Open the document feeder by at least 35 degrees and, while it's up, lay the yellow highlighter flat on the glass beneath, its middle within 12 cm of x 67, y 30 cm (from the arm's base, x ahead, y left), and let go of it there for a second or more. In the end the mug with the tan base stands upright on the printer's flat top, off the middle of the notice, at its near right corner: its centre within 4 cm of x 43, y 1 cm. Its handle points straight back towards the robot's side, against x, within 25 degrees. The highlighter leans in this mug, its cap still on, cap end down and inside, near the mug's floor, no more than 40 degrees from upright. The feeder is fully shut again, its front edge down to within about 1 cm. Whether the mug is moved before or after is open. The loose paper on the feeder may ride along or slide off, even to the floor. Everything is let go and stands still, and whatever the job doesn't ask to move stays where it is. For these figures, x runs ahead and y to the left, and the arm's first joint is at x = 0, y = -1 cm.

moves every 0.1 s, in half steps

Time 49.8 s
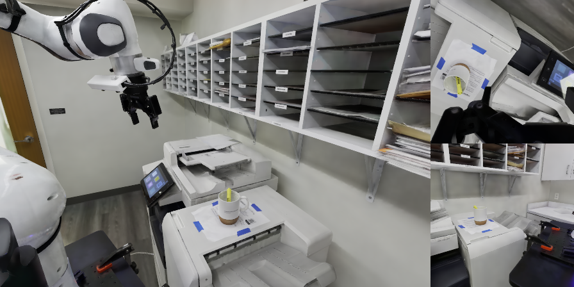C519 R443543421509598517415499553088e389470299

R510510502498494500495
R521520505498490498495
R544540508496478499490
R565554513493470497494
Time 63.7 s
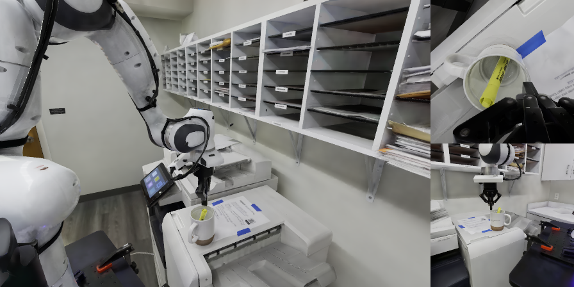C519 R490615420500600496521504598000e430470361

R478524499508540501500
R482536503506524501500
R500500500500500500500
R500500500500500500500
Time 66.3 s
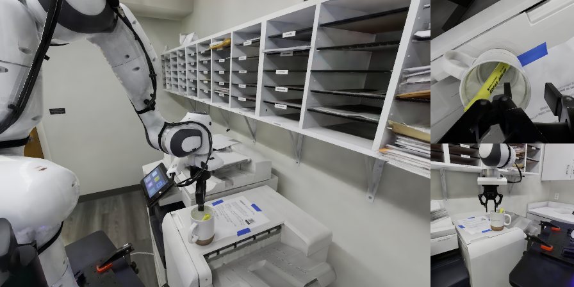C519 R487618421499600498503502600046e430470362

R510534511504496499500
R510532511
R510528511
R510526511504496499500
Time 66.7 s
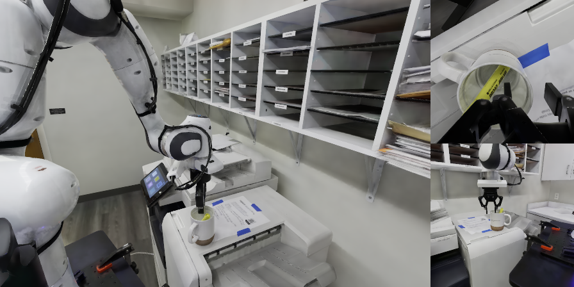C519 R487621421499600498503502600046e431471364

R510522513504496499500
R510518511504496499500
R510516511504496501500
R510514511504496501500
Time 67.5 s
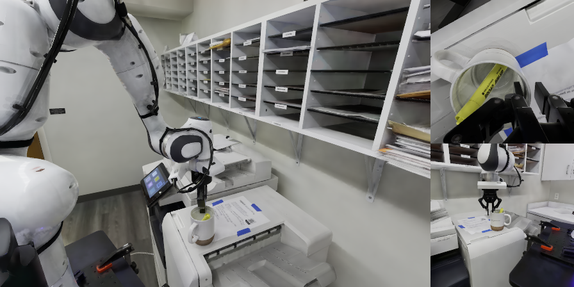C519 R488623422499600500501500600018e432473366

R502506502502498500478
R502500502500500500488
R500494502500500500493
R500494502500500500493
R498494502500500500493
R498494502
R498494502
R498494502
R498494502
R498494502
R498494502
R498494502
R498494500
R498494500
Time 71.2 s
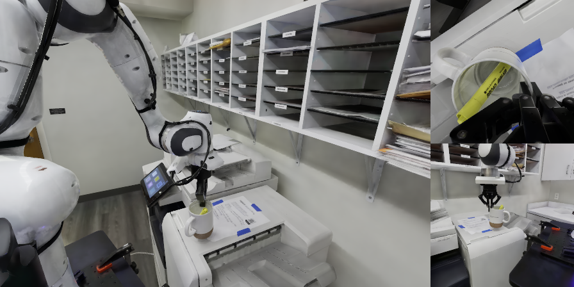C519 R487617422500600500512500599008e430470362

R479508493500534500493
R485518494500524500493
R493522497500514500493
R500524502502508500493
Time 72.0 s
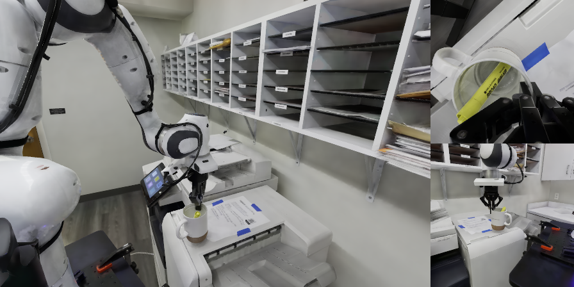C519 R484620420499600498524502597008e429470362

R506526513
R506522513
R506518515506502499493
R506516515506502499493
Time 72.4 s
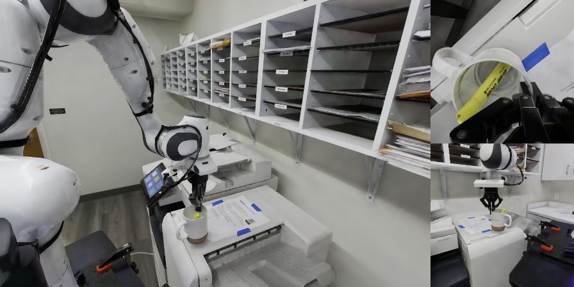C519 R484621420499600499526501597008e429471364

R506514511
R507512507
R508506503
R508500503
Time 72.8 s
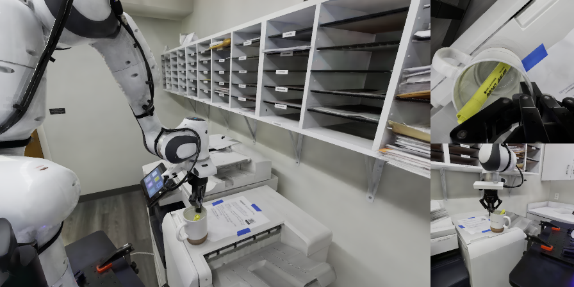C519 R484623421499600500526500597008e430472365

R507498503
R502500502
hold
hold
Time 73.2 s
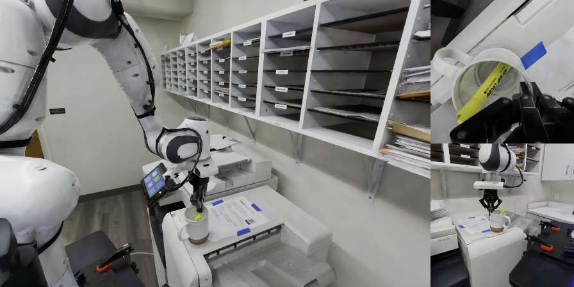C519 R485623421500600500525500597008e430472365

hold
R498500500500500500529
R498500500500500500529
R498500500500500500528
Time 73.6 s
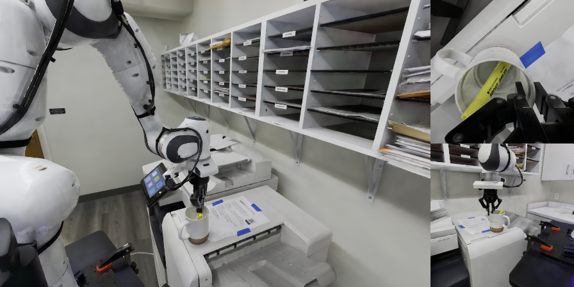C519 R485622422500600501525499597023e430472365

R497502496498500500518
R497502494498500500508
R497502494
R497502494
R497502494
R497502494
R497502494
R497502496
R497500496
R497486496
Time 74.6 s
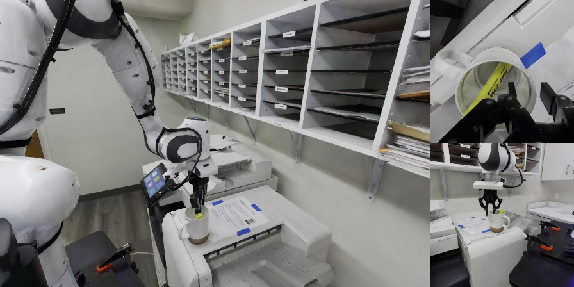C519 R485623422499600500525500597036e430472365

R497472496
R498442500500498500500
R497412505502494500500
R493410521502478500500
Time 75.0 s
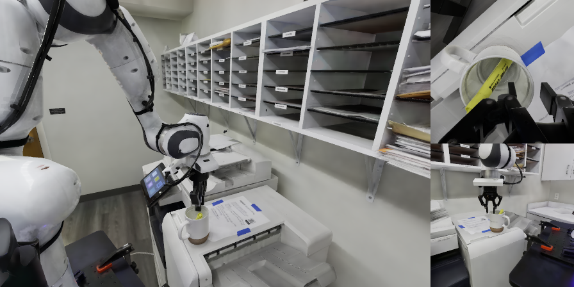C519 R485618422500600499521501598036e429470362

R487422536502464500500
R483450551502444500506
R481476563500430500506
R482492569500422500508
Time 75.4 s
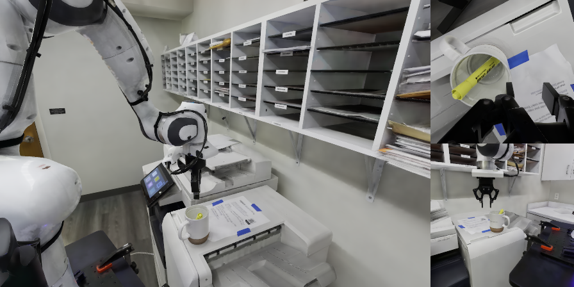C519 R481610429499600501495499600042e427468358

R485502573500418500500
R489508576498418500500
R493510578498418500500
R494510580498418500500
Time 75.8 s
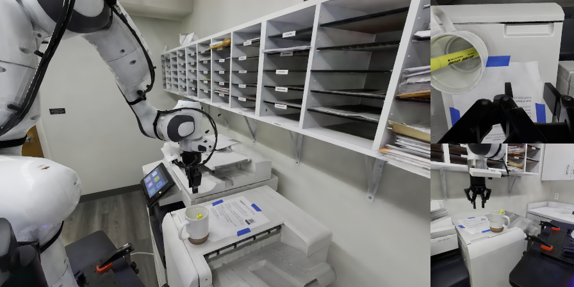C519 R477610439499600500454500589044e427470363

R494510582500418500500
R494510582500418500506
R494510582500416500506
R496510581500416500506
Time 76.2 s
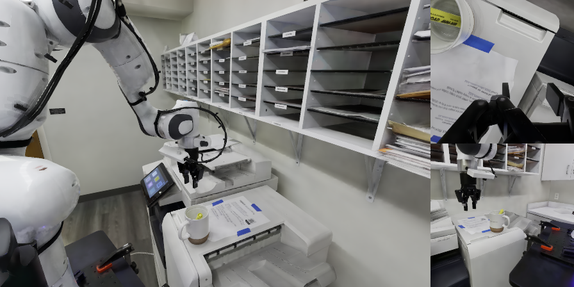C519 R473611449499600500422500562050e428473368

R496510581500416500500
R498510581498416500500
R498510581498416498500
R498510583500416498505
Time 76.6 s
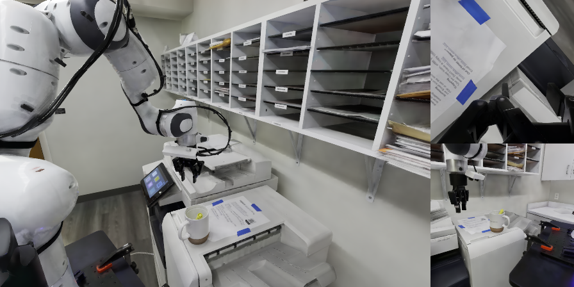C519 R470613459499600499403499525052e429477374

R496510583500416498505
R496510583500416500506
R496508585500416500500
R495512590500422500500
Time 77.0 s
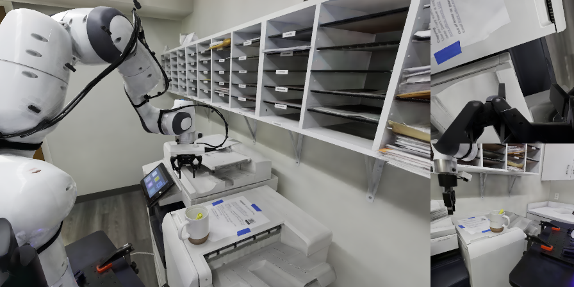C519 R467614470500600499401499483058e431481379

R496516594500428500500
R493532600500448500500
R491546604502464500500
R495564590502480500500
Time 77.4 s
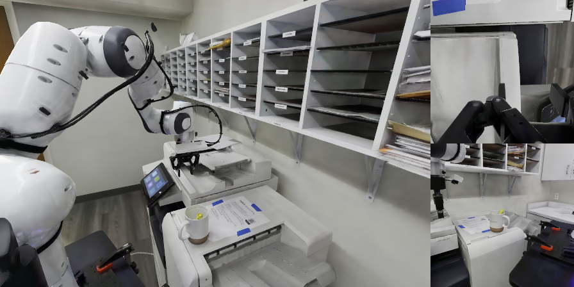C519 R463618481499600499409499459058e433488386

R501578573502488500500
R508584551500492498500
R512584539502494498500
R513570532504496497500
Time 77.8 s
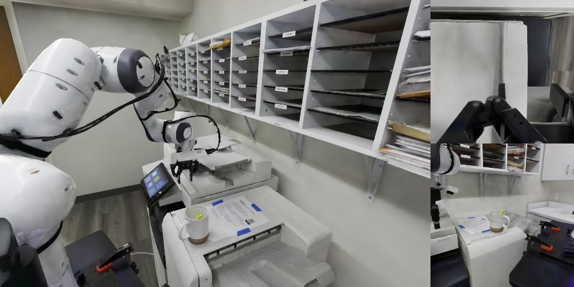C519 R462630485499600496410497456058e435497393

R513556532506496497500
R513534530508496497500
R513518530508496497500
R512506529508498497500
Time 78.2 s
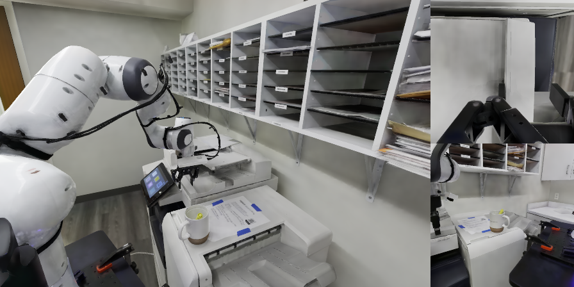C519 R462636486499600496410497456058e436502395

R512500527508498497500
R512498525508498497500
R512500525506498497500
R511500523506498497460
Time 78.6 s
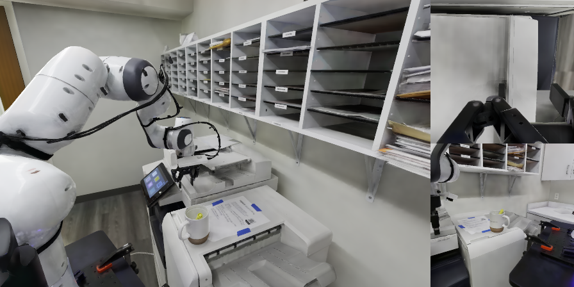C519 R463636487499600497410498456057e436502395

R509502519506498497460
R506502513504498499460
R503502506502498500460
R500502502500500502465
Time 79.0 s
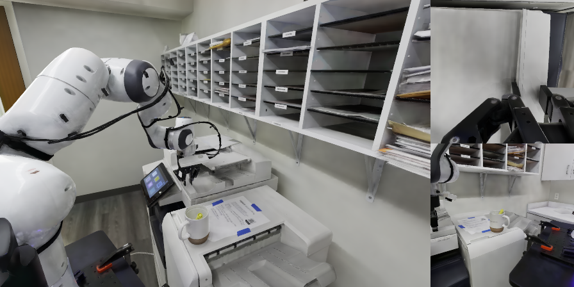C519 R464636489501600499411500455028e437503396

R494502499500500502472
R494502499500500502472
R494502499500500502472
R494502499
R494502499
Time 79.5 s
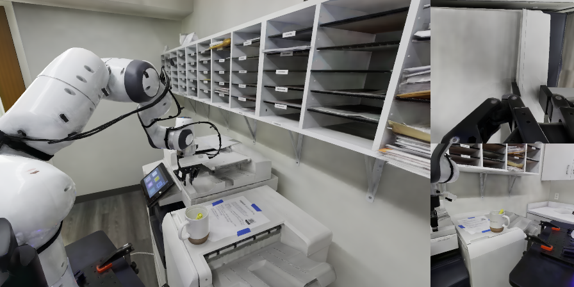C519 R464636489500600500411500455029e437503396

R494502499
R494502499
R496488499498500502490
R496472501497500505490
R500432502495500509490
R502392502494500511490
R507352503492500515490
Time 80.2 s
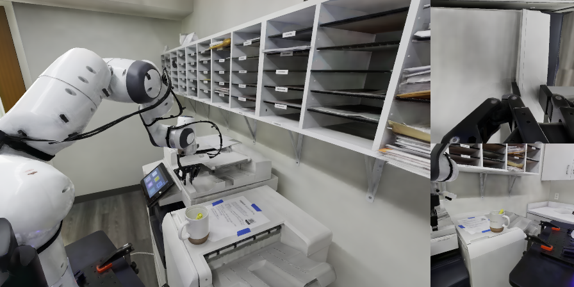C519 R464634489498600498411497455028e438503395

R509316505492500517490
R509310507494500515490
R509316507496500513490
R505354503499500508490
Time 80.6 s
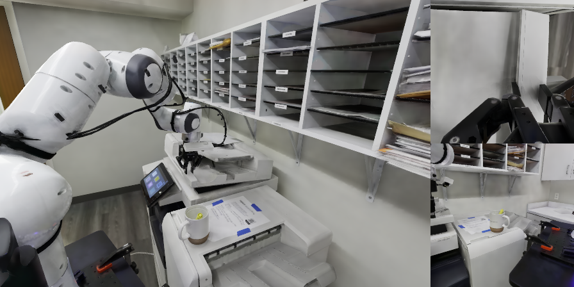C519 R466618490491599494411489456028e440499392

R498390502
R494448499
R494492499
R494498499
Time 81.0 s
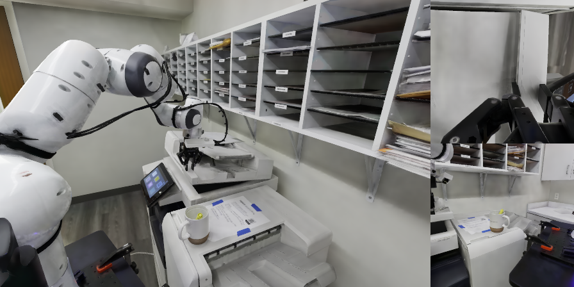C519 R467616490490599494411488456028e440498391

R494506499
R494506499
R494506499
R494506499
R494506499
R494506499
R494504499
R494502499
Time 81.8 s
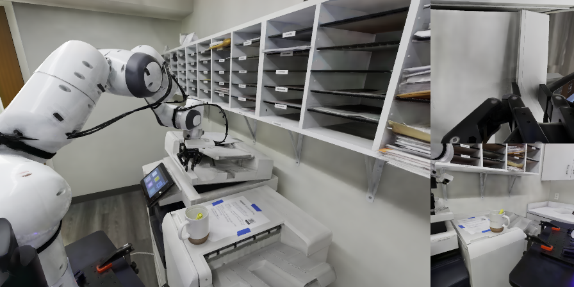C519 R467616490489599494411488456028e440498391

R494502499
R494500499
R494500499
R494500499
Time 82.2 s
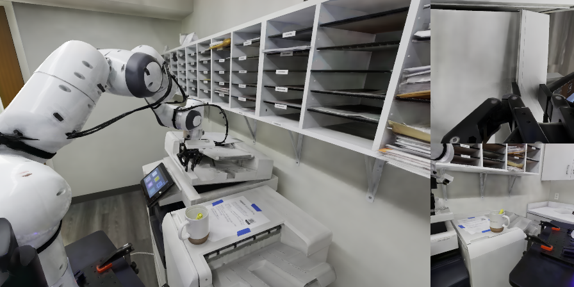C519 R467617490489599494411487456028e440498391

R494498499
R494498499
R496498499
R496498499
R496496501498500498534
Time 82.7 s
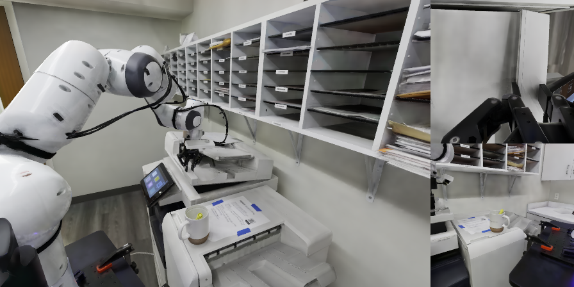C519 R467617490489599494411487456028e440498391

R496496501500500498534
R496496501503500492540
R506494499506500483540
R517494493512502470540
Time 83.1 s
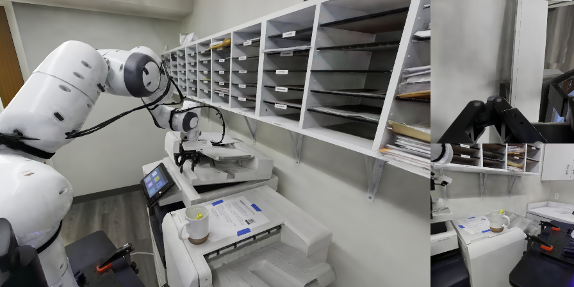C519 R464619492491600497412491454061e438498392

R524490486516504457532
R523488480519506449523
R519486475520506446513
R514486474522506446500
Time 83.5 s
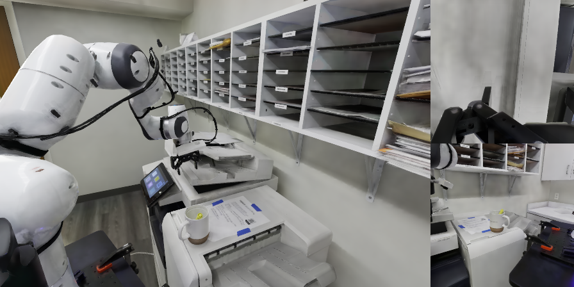C519 R465621494514599508413516453089e430494392

R512488474522506446500
R515492476525506448500
R515494482525506450500
R525496488525506452500
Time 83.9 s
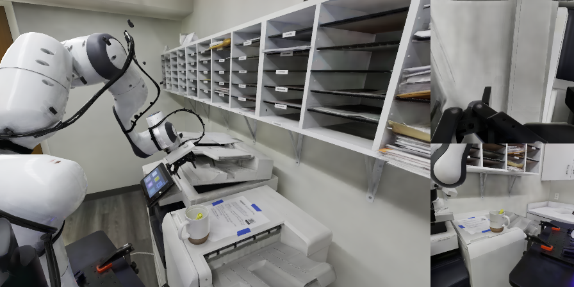C519 R466622492540590520421544457089e416493393

R534500499525506452500
R544500510524506458500
R551500517521504463500
R547490517514504474500
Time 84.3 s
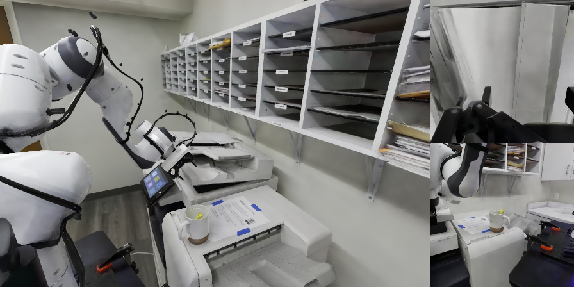C519 R469621493556578528431563464089e401498396

R545478516510502482500
R541464516506502489500
R537452517505502493500
R537438515503502495500
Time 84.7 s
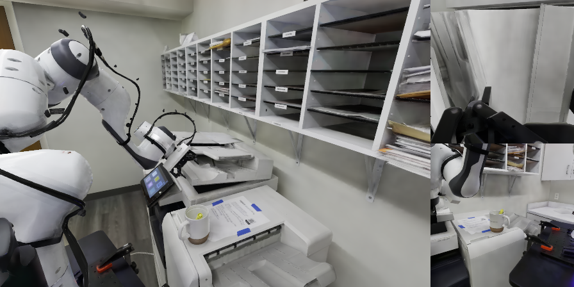C519 R472619494560574530434567465089e397499396

R537420515502502498500
R548384521502502500500
R558350526500502502500
R558356526
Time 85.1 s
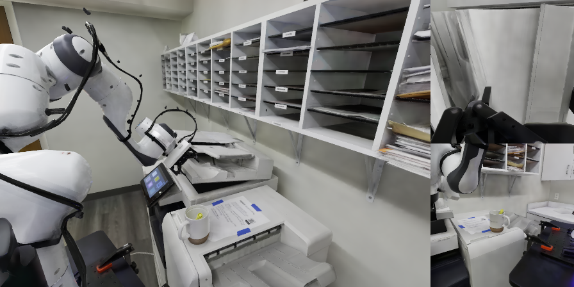C519 R473614494558576529433565464089e401496395

R554372524
R567356529502504500500
R563376527
R576350533502504500500
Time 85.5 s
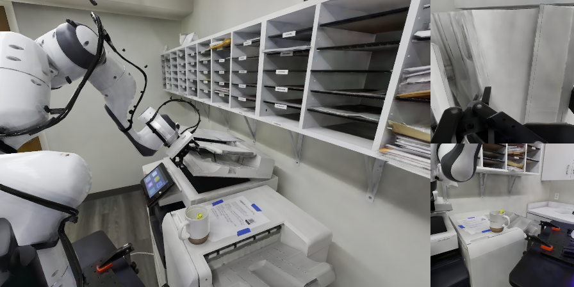C519 R475606495556578528431562463089e407489390

R571364532
R587340540502502500500
R581360539
R576380535503502495500
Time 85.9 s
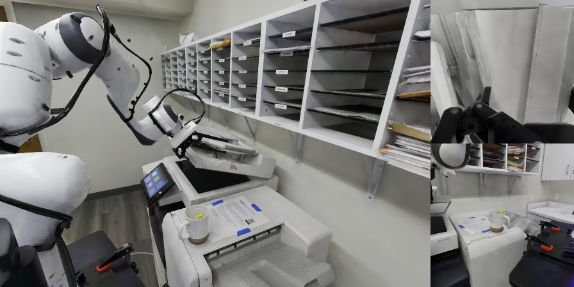C519 R478596497553581526429559462089e412485386

R589360541503502495500
R582376538503504495500
R578388537505504493500
R596366545505502495500
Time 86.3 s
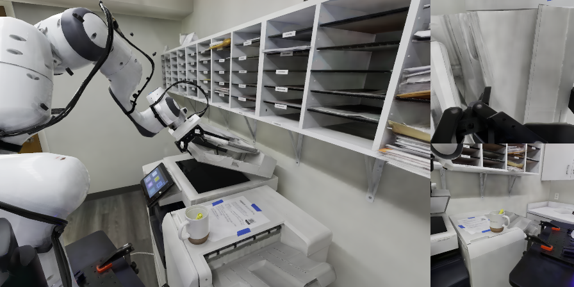C519 R480590498551583524427556462089e415483384

R589380543505502493500
R587388542505502493500
R602366550505502493500
R596380547507502493500
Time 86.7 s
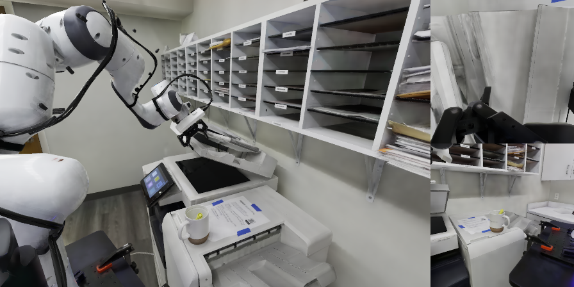C519 R483584499548585522425553461089e418482383

R591390543507502491500
R607378553507502493500
R600392548507502493500
R596402547509502491500
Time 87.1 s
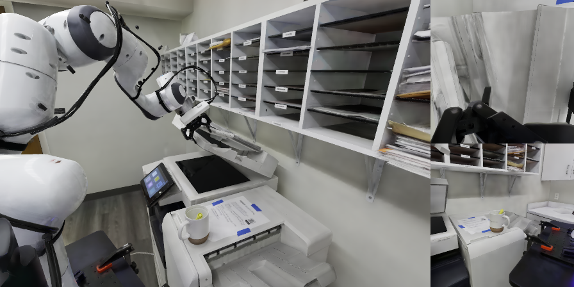C519 R487577501546586521423550460089e420481382

R611386554507500493500
R605398551507500493500
R598408548509502491500
R613396556507502493500
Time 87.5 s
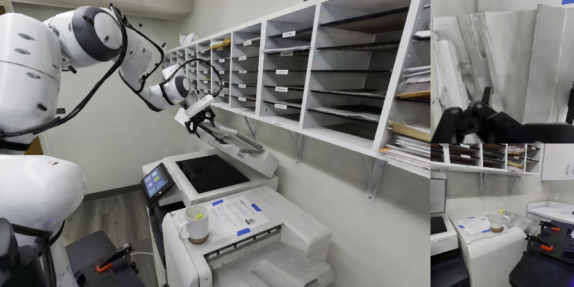C519 R491571503544588521422548459089e422482382

R605412551505502491500
R622394561503502495500
R613406556505502493500
R616406558507502493500
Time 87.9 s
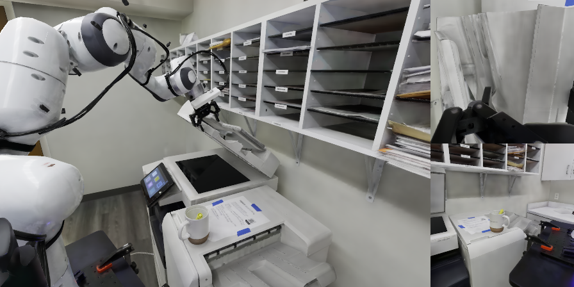C519 R496563506539590518420543458089e426484384

R618406559507502493500
R607420553507502491500
R583444542510502486500
R561468531513502482500
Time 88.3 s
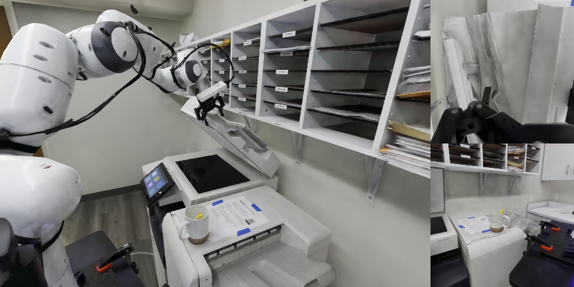C519 R501558508538591517420541457089e429487386

R548482523513502480500
R541488520515504478500
R538492511513506478500
R534494499509508480500
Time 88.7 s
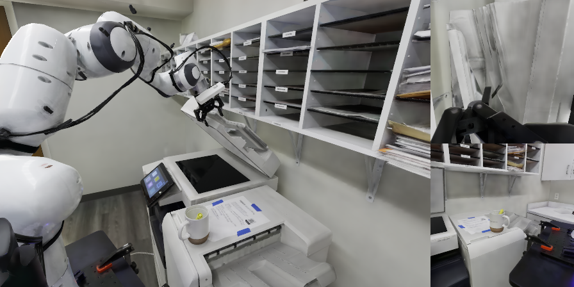C519 R501559511542588522423547458089e428487387

R531494489508508485500
R526494484506508487500
R521496479504508487500
R517494475502508490500
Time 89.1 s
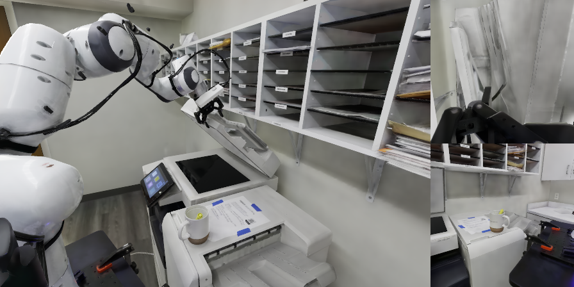C519 R501561512545586525425551459089e427487387

R514490474501508492500
R514486474501508494500
R519482475501508494500
R521480477501510494500
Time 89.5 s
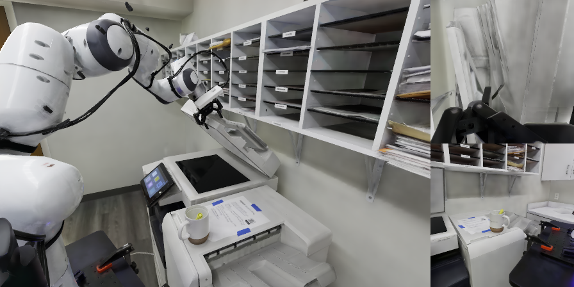C519 R500562512545585525425552459089e427487386

R521480477501510494500
R519482479501508494500
R515484480501508496500
R510490486
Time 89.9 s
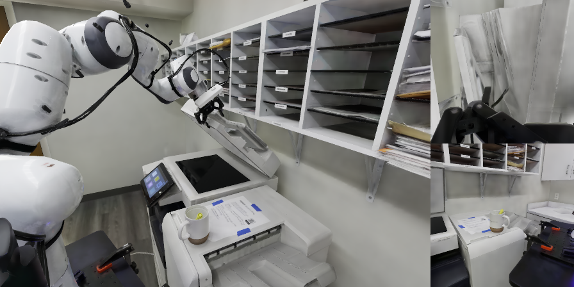C519 R502560510548584524425554462089e427485385

R505496491
R504498497
hold
hold
